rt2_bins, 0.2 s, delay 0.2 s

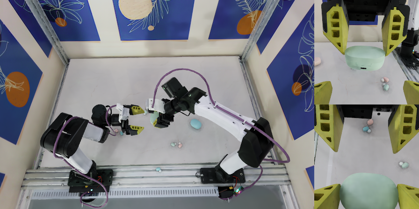R 221 2 188, 3 63 -77, 100 1 5, 59. L 218 61 168, -1 -100 0, -100 1 1, 75. Camera -179 -9 961, 52 0 -86, -2 -100 -1

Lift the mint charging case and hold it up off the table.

0 128 128 128 128 129 128 109 128 128 128 128 128 128 50
